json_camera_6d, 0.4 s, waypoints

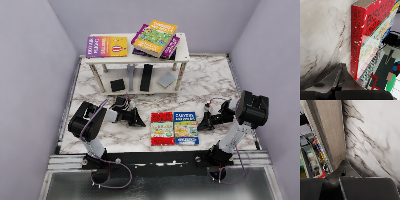R 286 168 976, -87 24 44, 50 43 75, 0. L -38 144 986, 83 21 51, 55 -41 -73, 0. Camera 945, 0 -49 -87
{"right": {"position": [0.286, 0.168, 0.976], "rotation": [0.010, -0.871, 0.491, 0.499, 0.430, 0.752], "gripper": 0.000}, "left": {"position": [-0.038, 0.144, 0.986], "rotation": [-0.055, -0.888, 0.457, 0.549, -0.409, -0.729], "gripper": 0.000}}

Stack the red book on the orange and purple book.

{"right": {"position": [0.286, 0.168, 0.976], "rotation": [0.010, -0.871, 0.491, 0.500, 0.430, 0.752], "gripper": 0.000}, "left": {"position": [-0.035, 0.165, 0.973], "rotation": [0.006, -0.863, 0.505, 0.512, -0.431, -0.743], "gripper": 0.000}}
